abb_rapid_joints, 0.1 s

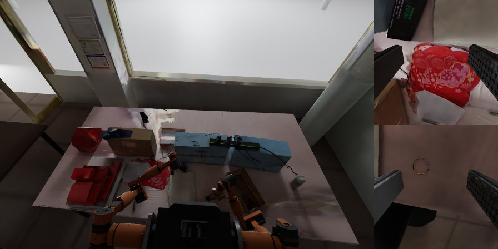R joints 123 -91 -116 -106 17 132 24, 303 -155 148, 7 1 -100, 18 -98 0, 71. L joints -124 -92 149 -91 -16 108 28, 527 170 167, 21 8 -97, -98 -2 -22, 72. Camera -95 13 1419, 66 4 -75, 6 -100 -1
T_ROB_R: MoveAbsJ [123.5,-90.7,-116.2,-105.8,16.8,131.5,24.0], vmax, fine, tool0;
T_ROB_R: g_MoveTo 70.8;
T_ROB_L: MoveAbsJ [-124.1,-91.8,148.7,-91.0,-15.6,107.8,27.8], vmax, fine, tool0;
T_ROB_L: g_MoveTo 71.6;

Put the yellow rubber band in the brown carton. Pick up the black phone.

T_ROB_R: MoveAbsJ [121.6,-91.1,-120.3,-99.4,16.9,124.8,24.0], vmax, fine, tool0;
T_ROB_R: g_MoveTo 60.3;
T_ROB_L: MoveAbsJ [-124.9,-93.6,152.0,-86.3,-14.1,102.3,39.9], vmax, fine, tool0;
